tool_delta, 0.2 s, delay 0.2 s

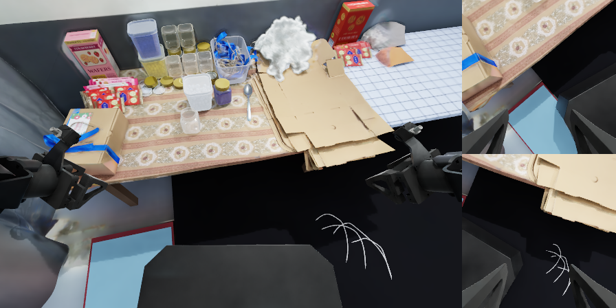R 343 427 193, -23 88 41, 86 -1 51, 70. L -311 420 181, 23 88 41, 87 1 -49, 69. Base. Camera 628, 0 86 50, 100 0 0

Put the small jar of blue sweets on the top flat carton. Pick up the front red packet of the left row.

R500500500500500500502 L500500500500500500501 B521501500
